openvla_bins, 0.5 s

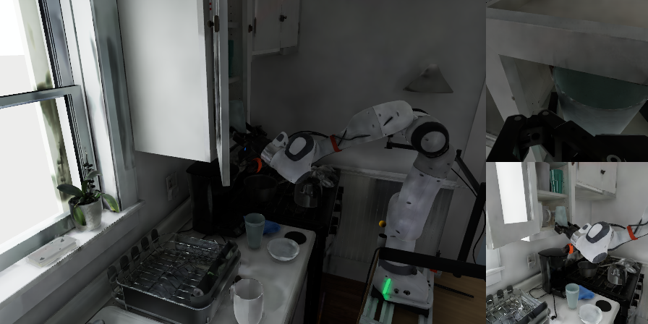R -21 -141 1267, -69 -57 44, -67 27 -69, 82. Camera 879, 0 -93 -37

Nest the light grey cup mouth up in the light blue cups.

162 133 97 130 130 126 122
